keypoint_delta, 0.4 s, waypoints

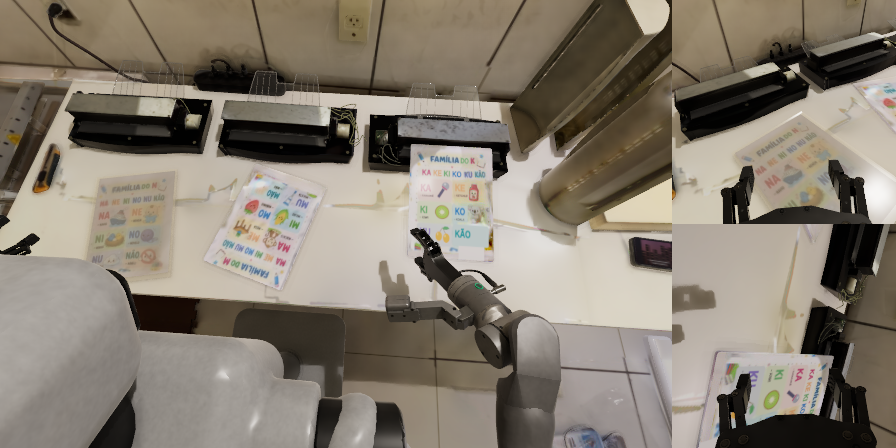R 175 637 197, -31 60 73, -24 -80 55, 72. L -623 570 211, 44 28 85, 88 2 -47, 72. Camera 762, 0 93 37, 100 0 0

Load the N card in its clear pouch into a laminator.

R500500500499497502501504497 L514571609500519490521461504
